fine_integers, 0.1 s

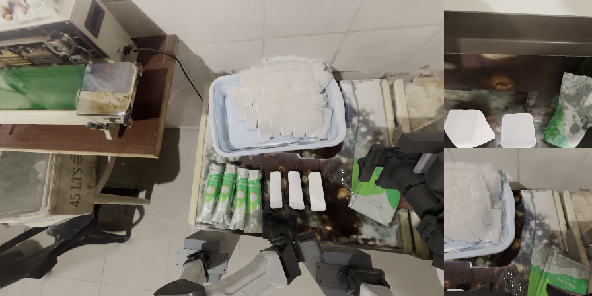R 335 -259 217, 74 -3 -67, -4 -100 1, 74. L 220 -24 44, 47 3 -88, -2 100 2, 55. Camera 237 40 764, 24 19 -95, 4 -98 -18
33471,-25866,21710,28474,-446,12688,7400,21993,-2397,4407,-191,26548,305,5460

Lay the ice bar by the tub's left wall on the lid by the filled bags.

33464,-25865,21684,28475,-446,12686,7400,20249,-2722,9807,-103,26484,268,5488
